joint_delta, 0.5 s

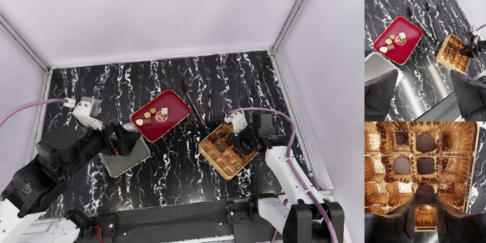R joints -3 69 36 -32 -19 -33, 242 -278 70, 43 31 -85, 58 -81 0, 28. L joints -41 55 67 -35 -3 -26, 234 105 330, 74 -54 -40, -41 -83 37, 87. Camera -19 -45 915, 41 -3 -91, -9 -100 -1

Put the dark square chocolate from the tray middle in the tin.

R500505505495500500515
